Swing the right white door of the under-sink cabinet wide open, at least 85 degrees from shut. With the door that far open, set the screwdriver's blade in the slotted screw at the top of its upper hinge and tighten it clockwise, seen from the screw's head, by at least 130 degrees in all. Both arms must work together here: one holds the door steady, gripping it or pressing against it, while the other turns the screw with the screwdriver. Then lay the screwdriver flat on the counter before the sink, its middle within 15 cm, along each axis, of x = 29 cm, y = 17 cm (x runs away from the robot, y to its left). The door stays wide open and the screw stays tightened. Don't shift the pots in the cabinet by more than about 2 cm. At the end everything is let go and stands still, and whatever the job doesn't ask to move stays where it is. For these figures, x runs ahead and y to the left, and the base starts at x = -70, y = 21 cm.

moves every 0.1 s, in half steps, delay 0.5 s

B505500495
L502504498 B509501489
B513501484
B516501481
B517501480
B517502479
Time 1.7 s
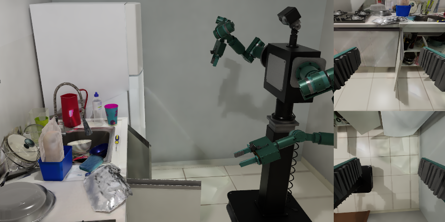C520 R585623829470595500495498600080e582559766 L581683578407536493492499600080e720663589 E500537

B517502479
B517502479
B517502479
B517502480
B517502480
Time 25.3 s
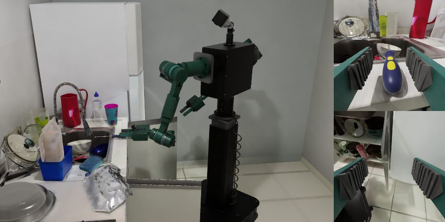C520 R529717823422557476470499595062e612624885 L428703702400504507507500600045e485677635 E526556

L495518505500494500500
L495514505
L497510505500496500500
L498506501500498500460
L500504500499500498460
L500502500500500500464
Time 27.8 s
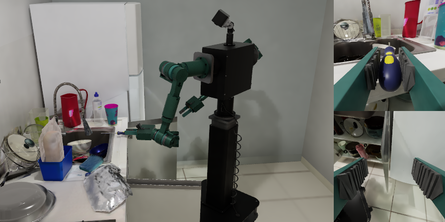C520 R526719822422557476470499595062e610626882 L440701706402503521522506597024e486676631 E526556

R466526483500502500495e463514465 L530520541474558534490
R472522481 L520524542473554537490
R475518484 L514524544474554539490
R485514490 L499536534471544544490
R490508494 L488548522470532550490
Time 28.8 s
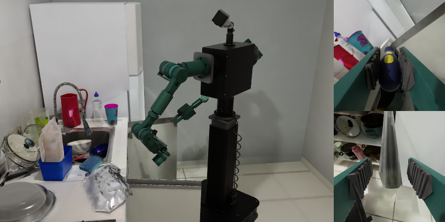C520 R512731815421557477472500596049e598635870 L465713722462499592564572527024e464663620 E526556

R500500500500500500473 L468550513482504547490
R500500500500500500484 L480530518489502528490
R500500500500500500484 L488516524496502514490
R502500499500500500484 L493506521
L496502514
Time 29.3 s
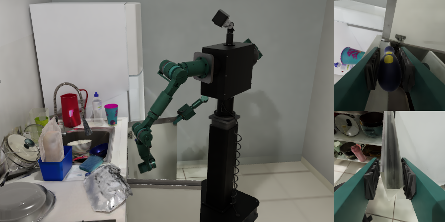C520 R511731815421557478472499596017e597635869 L452734723469503595506600499024e464666628 E526556

L498500507
hold
hold
hold
L499500513
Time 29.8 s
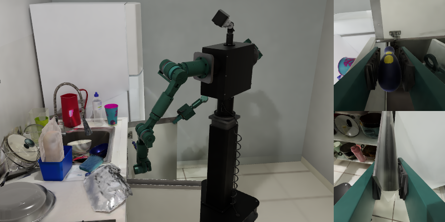C520 R511731815421557478472499596017e597635869 L450738727470503595495600495024e467669634 E526556

L499502525
L497504549
L496506566
L498506573
L497506571
L497504555
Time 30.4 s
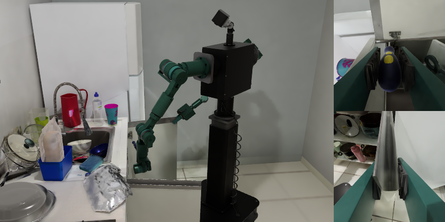C520 R511731815421557478472499596017e597635869 L450738730470503595495600496024e468670637 E526556

L500502535
L501500518
L502498506
L500500500
hold
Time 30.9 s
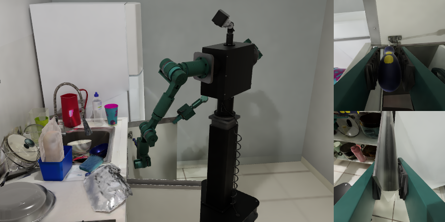C520 R511731815421557478472499596017e597635869 L449739747470503595495600496024e471673647 E526556

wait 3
L498498507
L497498511
L497500513
L499500511
L498500509
L498500509
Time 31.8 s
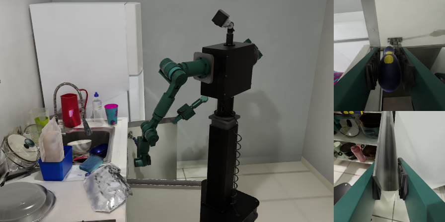C520 R511731815421557478472499596017e597635869 L449740749470503595495600496024e473673651 E526556

L500500506
hold
hold
hold
hold
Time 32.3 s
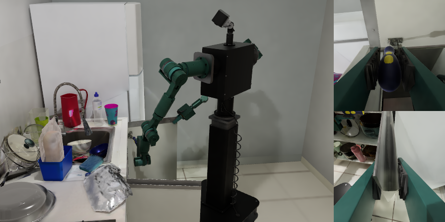C520 R511731815421557478472499596017e597635869 L448740750470503595495600496024e473674652 E526556

hold
hold
hold
L501500502
L501500498
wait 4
L501502502
L502502501
L504500501
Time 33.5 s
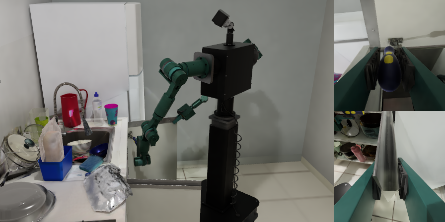C520 R511731815421557478472499596017e597635869 L448740750470503595495600496024e473674652 E526556

L504500501
L504500501
L504500501
L505502503
L505502503
L504500505
L502500508
L503500510
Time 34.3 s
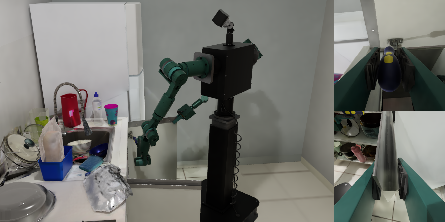C520 R511731815421557478472499596017e597635869 L449740751469503595495600495024e473674652 E526556

L504500505
hold
L502500499
hold
hold
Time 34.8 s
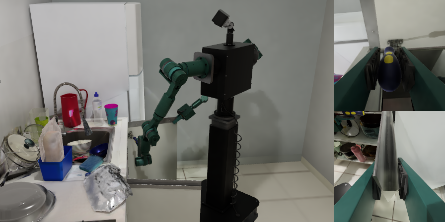C520 R511731815421557478472499596017e597635869 L450740751469503595495600495024e474674652 E526556

hold
hold
hold
hold
hold
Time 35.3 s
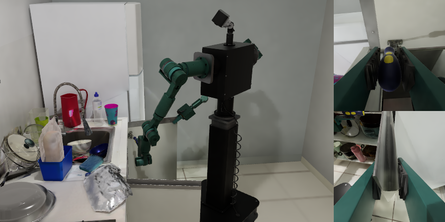C520 R511731815421557478472499596017e597635869 L450740751469503595492600494024e474674652 E526556

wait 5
L498502501493500519490
L496504499487500537490
L496504499479502560490
L496506501470504579490
L496506499469502581490
L494506500471502583490
L494504500471502581490
L496502499469502583490
L493502498471502581490
L491500498471502581490
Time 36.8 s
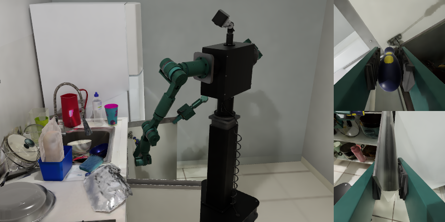C520 R511731815421557478472499596017e597635869 L449742751469505595439575476024e474674652 E526556

L491498498469502583490
L493498498469502583490
L494496500471504581490
L494496500471504581490
L496494499469502583490
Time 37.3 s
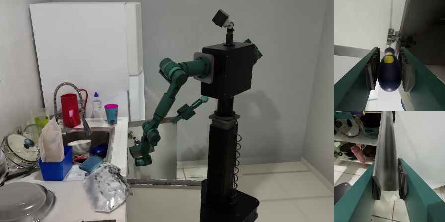C520 R511731815421557478472499596017e597635869 L447743750466506594406499466024e474674652 E526556

L498494501471502581490
L498494501475502567490
L501494502480502553490
L501498502491502527490
hold
